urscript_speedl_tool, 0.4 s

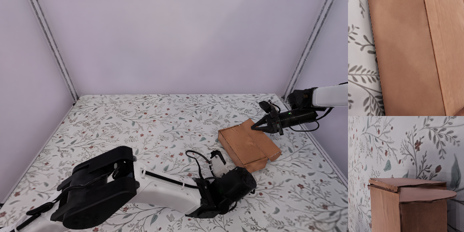R 307 501 521, -86 49 14, 51 85 14, 1. L 215 546 345, 58 42 70, 58 -81 1, 39. Camera 578, -1 64 77, 100 2 0

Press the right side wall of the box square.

speedl(in_tool([-0.001, 0.000, 0.000, 0.00, 0.00, 0.00]), a=5) # right
rq_move(255) # right
speedl(in_tool([-0.001, -0.001, 0.001, 0.00, 0.00, 0.01]), a=5) # left
rq_move(151) # left
